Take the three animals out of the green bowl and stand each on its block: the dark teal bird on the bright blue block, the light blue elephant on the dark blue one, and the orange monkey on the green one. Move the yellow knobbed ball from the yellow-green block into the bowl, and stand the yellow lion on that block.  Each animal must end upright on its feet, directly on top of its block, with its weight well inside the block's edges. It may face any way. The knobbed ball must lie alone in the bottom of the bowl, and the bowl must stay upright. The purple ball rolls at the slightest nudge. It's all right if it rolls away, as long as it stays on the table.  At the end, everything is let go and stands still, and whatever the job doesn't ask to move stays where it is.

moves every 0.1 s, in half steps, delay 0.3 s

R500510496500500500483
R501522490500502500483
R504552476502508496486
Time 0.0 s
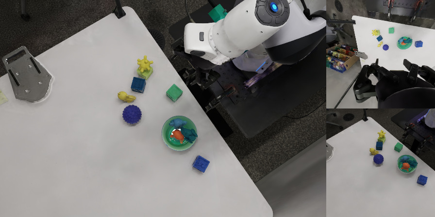C578 R507685320461592499564526428087e629618393

R504580462503516492495
R505610448505534484500
R506630440508550474500
R502640438510562469500
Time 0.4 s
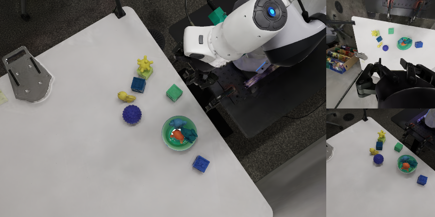C578 R508688319462593500563526427070e627616391

R494640433510568465500
R491638427511570461500
R491640423511572459500
R493642421511574459500
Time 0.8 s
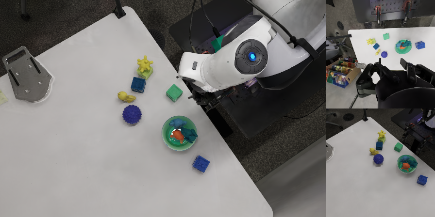C578 R511706314473596512547524415070e616607379

R499642422513576457500
R501640424513576457500
R501640424513574457500
R503638422513574457500
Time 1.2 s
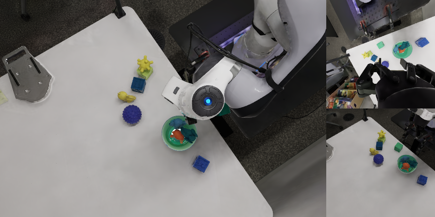C578 R512727306496597523520523405070e589600361

R503638422515576457500
R503630424515572459500
R501624426515570461500
R500604432512560465500
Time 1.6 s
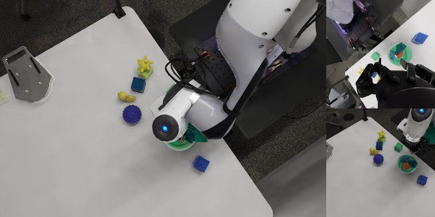C578 R513747296523594524490527404070e559606348

R500586436512550471500
R500556446509534479500
R499532454509524487500
R498512468507514492500
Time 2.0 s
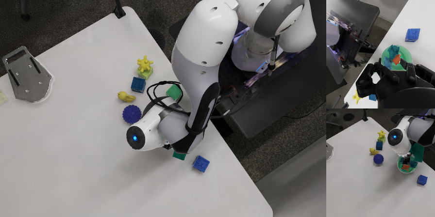C578 R515765287546587518466536413070e537620341

R499498480506510494500
R501492488504506496500
R500490494504504498500
R502492496504504498500
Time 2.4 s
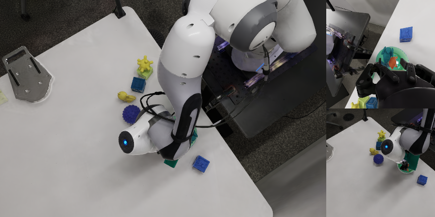C578 R515772282554583514459540418070e529629337

R502492496504504498500
R502494498
R500496500
hold
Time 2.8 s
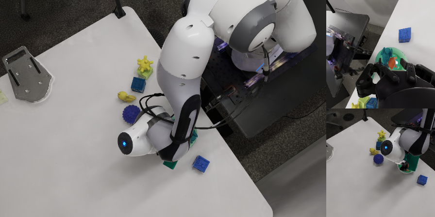C578 R515772281554583514458541419070e529629337

hold
hold
hold
hold
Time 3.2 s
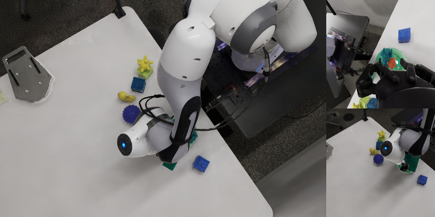C578 R515771280555582514458542420070e529629336

hold
R510508503500500500504
R518518507
R533534512
R545548517498502500500
R543556513
R539558511
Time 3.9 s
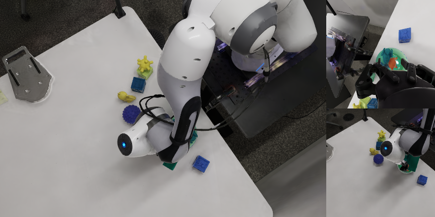C578 R516772281555582515458543420075e529629336

R530550508
R522544503
R516536501
R514532501
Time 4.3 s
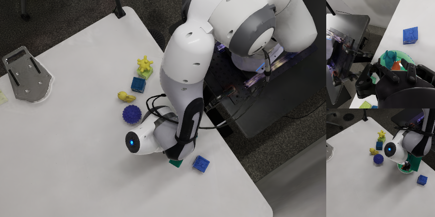C578 R522778283556581515458544420075e529631335

R512528499
R510524499
R508520499
R506518498
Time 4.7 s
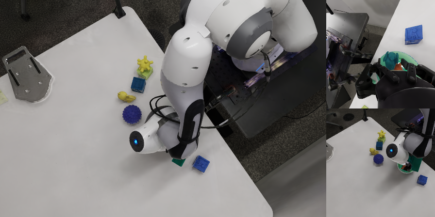C578 R524781284556581514458544421075e528632334

R504516498
R504514498
R504514498496500504460
R504514498496500504460
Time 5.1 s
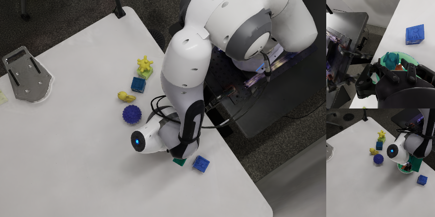C578 R525783284556581514458544421075e528633334

R506512498498498502460
R504508498498498500460
R502506498498498500460
R500504498498498500460
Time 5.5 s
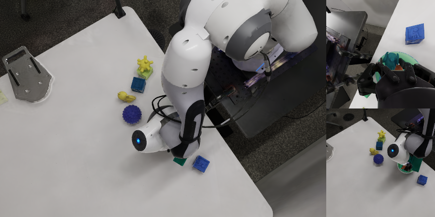C578 R525784284556582514457542420058e528633334

R500504500498498500460
R500502500498498500460
hold
hold
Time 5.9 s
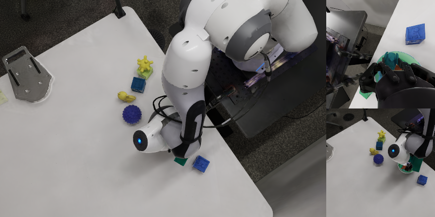C578 R526784284555582514457542420050e527633334

R498490498
R496478496
R490452493
R485428489
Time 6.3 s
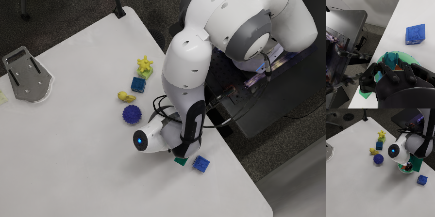C578 R525784284555582513457542420050e528633334

R483404487
R483386487500498502490
R491386479499484516490
R500392474498472530490
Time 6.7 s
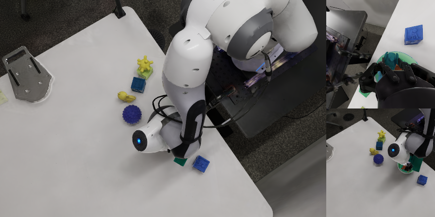C578 R524782283554583513457541419050e529631334

R520416467497456546490
R533440462498448558490
R543466459498444568490
R547482459495444570490
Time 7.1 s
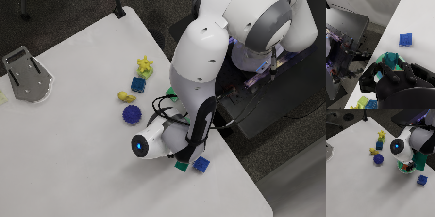C578 R521770277547587514461535415050e536624335

R540498465493444572490
R532506468491446570490
R526512468491448570490
R522516465489448569490
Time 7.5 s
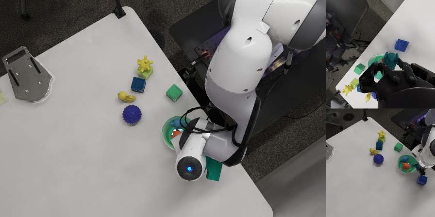C578 R528768268511597520481522404050e550617330

R519518461488450565490
R517524459488452561490
R508526462488460553490
R498526466489468547490
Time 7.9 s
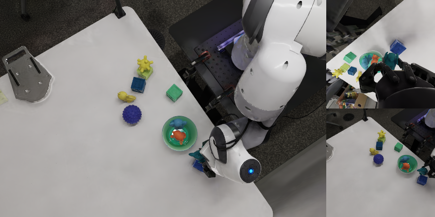C578 R534772262471595513506515401050e561617322

R486518467492478538490
R480510467492486530490
R476500468493494520490
R474494472493498514490
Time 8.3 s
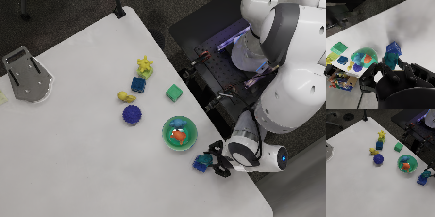C578 R540777259448585499525515404050e570620315

R472488476493502512490
R473486480493502510490
R475486482493502510490
R477486482493502510490
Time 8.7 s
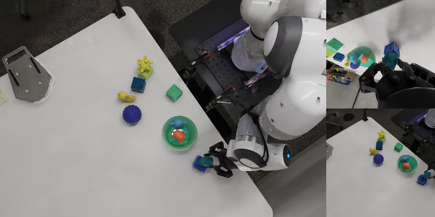C578 R540780258443582496529516406050e573623311

R483488487493502508490
R491492491496502506490
R496496496
hold
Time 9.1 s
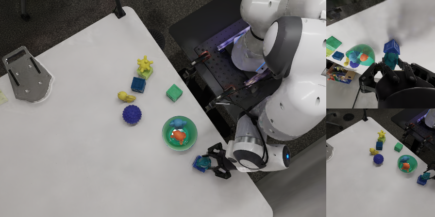C578 R539779257441581495529515405050e573623311

hold
hold
hold
hold
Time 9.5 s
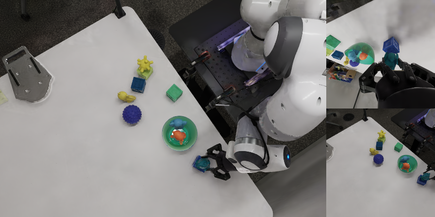C578 R537778255439579494528514405050e573623311

R498510500502500496490
R498516500505498492490
R498524498507498486490
R498530494507498480490
R498532494507498482490
R496532496507500484490
R500530498505500488490
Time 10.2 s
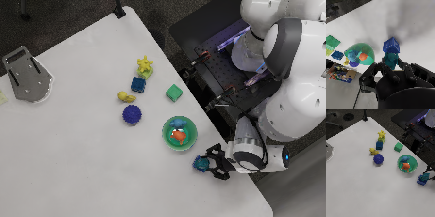C578 R537779255440580494528514405049e572624310

R504528500505500490490
R506522500505500490490
R506518498503500492490
R506512498503500492490
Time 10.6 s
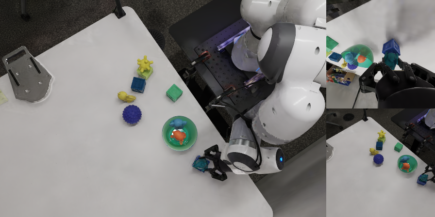C578 R536783255443582496528515405049e571626309

R506508498503500492490
R506506498503500492490
R506506498503500492490
R506506498503500492490
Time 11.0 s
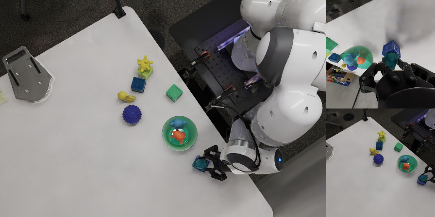C578 R536784255443582496528515405049e570627307

R506506500503500492490
R504504500502500494524
R504502500500500496524
R504502500500500498524
R504500500500500498518
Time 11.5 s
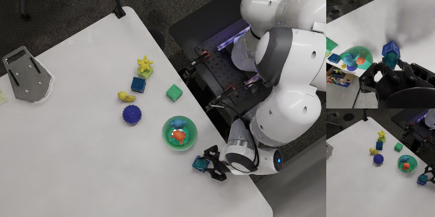C578 R536785255445583497528515405049e570627307

R504486500500500500509
R504470500
R510438501
R514406503
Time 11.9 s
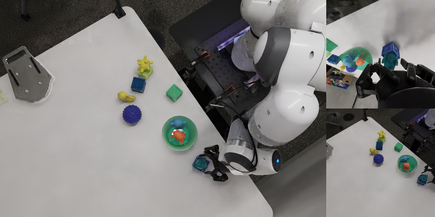C578 R537785255446584497529515405073e569628307

R517378509
R517362519
R497370550500504498500
R479384575503508490500
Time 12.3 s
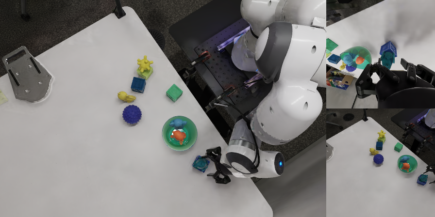C578 R539781252448585497529514405073e570624310

R444420613502518474467
R423450637501524460467
R408480652499528448470
R404500654500530446480
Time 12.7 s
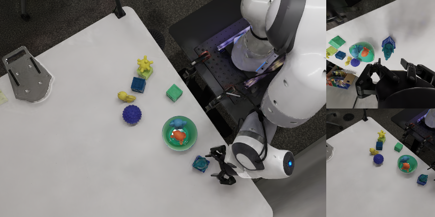C578 R539766255452588498527513405072e571615322

R434502616499522462489
R445510607499520462500
R453518603499522458500
R455520597499522458500
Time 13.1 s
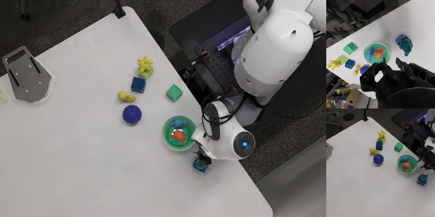C578 R524764274477597505516508402042e563609334

R450522595501520460500
R465522578504514470500
R483518551505508478500
R503510522505502486500
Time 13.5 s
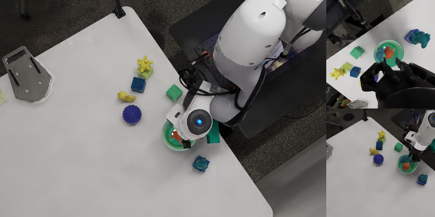C578 R515766286495600504506504400041e556609340

R516504505505500490500
R518500501504500494500
R518498503506500496500
R514498507506502496500
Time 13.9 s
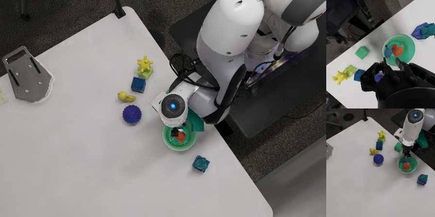C578 R508769296507600503501503400041e549611344

R514498507506502496500
R510496505
R508496503
R504496500
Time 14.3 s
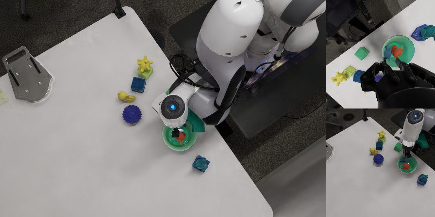C578 R509769296508600503501503400041e549611344

R504496500
R502496498
R502496500
R500496500
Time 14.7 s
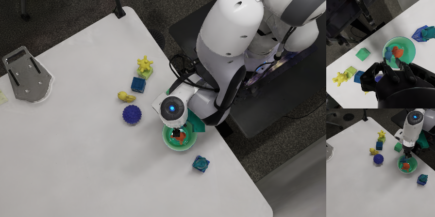C578 R510769297510599505501505400041e549611344

R500496502
R498496504
R498498504
R500498504
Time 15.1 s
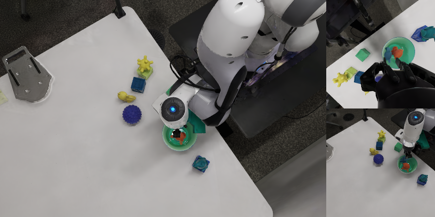C578 R510769296510599505500505400041e549611344

R500500504
R500500504
R500502504
R502512504500498500500
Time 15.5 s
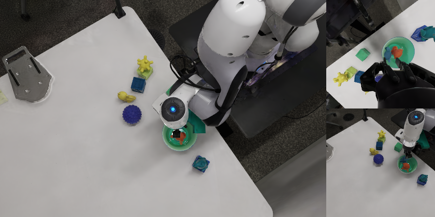C578 R510769296509599505500505400041e550611344

R504524502498496500500
R506540500496494500500
R504556498494492500500
R502564496494494500500
R500566496496494500500
R498558494
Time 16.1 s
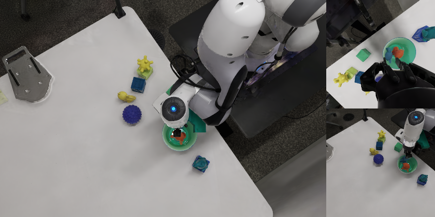C578 R511770297510599506501505400041e549611343

R497552490
R495542486
R493538486
R491534485
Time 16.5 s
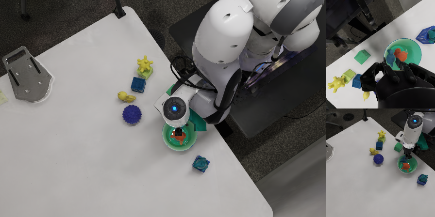C578 R512776298510599505503505400041e545614341

R491532487
R491528487
R491524487
R493522487
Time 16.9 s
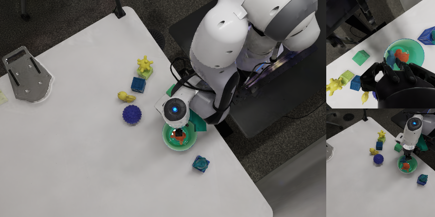C578 R512780298510599505503505400041e543616339

R493520487
R493518487
R493518487
R495516490
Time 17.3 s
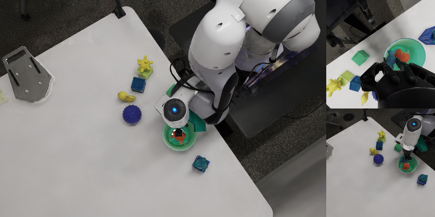C578 R512780298510599505503505400041e542617338

R496514494
R496510496498500500460
R498504498500500500460
R500500500500500500462
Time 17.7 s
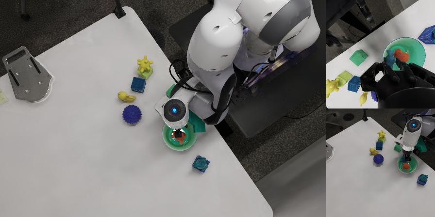C578 R511782297510599504504504400041e541618338

R502498500500500500470
R502498500500500500470
R502498500500500500470
hold
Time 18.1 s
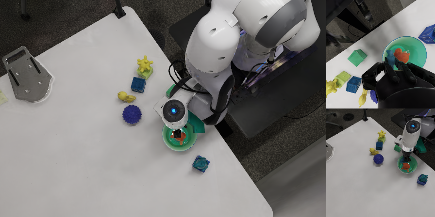C578 R511783297510599504504503400030e540619337

hold
R502486500
R504474500
R506452500
R510432499
R514414503
R518402507
R517388517
R516378525502502498490
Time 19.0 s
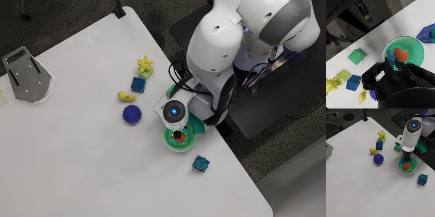C578 R511780295509600503504503400030e542618338

R497372548502502500490
R482370565
R450396597504502502490
R426424621506502502490
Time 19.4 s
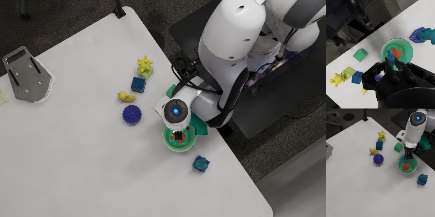C578 R511767294509600504502503400030e551610344

R407466638506502502490
R394500645506502502490
R388528645506502502490
R381544634506502502490
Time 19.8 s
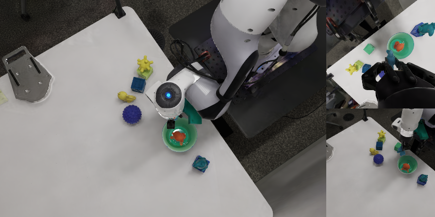C578 R503754302506600505499505400030e561604351

R382558618506500502490
R383564608504500502490
R398560589502500502490
R411552574
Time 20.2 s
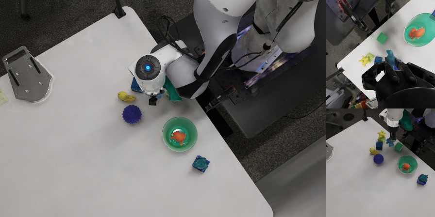C578 R485756326503600509494509401030e555606356

R434536554502498500490
R451522537
R471510520
R483504511498494500490
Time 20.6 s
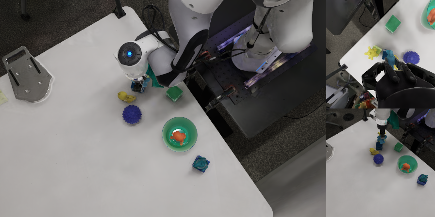C578 R471764340502599511491511401030e543611357

R491500509498494498490
R493498510498494498490
R495498510498494498490
R495498510
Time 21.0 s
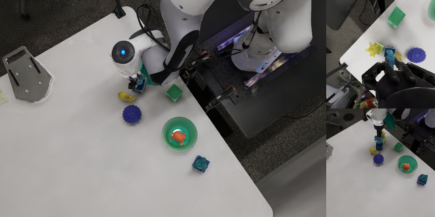C578 R467766343501599512490512401030e539614357

R497498508
hold
hold
R504500494
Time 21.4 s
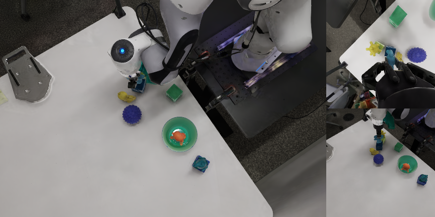C578 R466766344501599512492512401030e539614357

R504500494
R504500496
hold
hold
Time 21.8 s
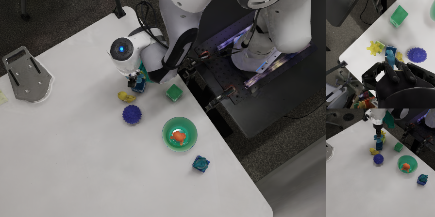C578 R466766344501599511493511401030e539614358

hold
hold
hold
R500508500500500504490
